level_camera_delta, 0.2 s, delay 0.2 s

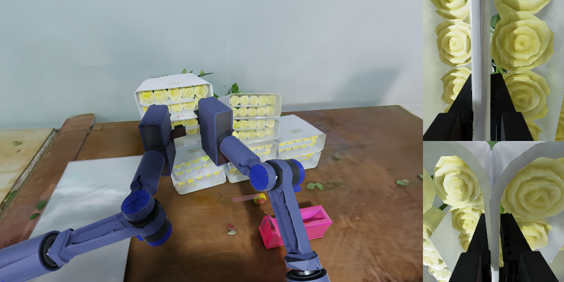R -36 332 474, -46 14 88, 5 99 -13, 7. L -119 334 456, 0 11 99, 4 99 -11, 7. Base. Camera 673, 1 67 74, 100 -1 0

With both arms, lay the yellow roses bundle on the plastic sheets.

R500498500500500500527 L502501499500501501493 B500500500
